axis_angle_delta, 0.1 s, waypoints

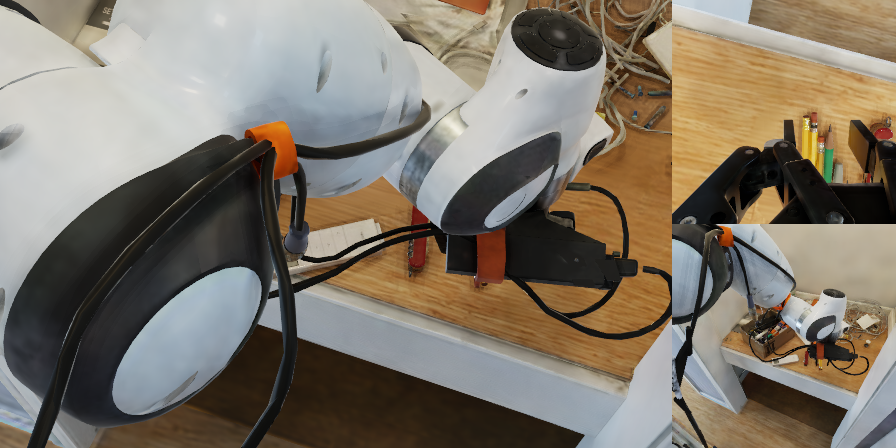R 565 -223 77, -1 0 -100, -32 95 0, 45. Camera 85 -266 930, 46 21 -86, 41 -91 0

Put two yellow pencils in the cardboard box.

position: 0.7 0.1 -3.5; rotation: 0.06 -0.18 0.98 1.0; gripper: 4.4
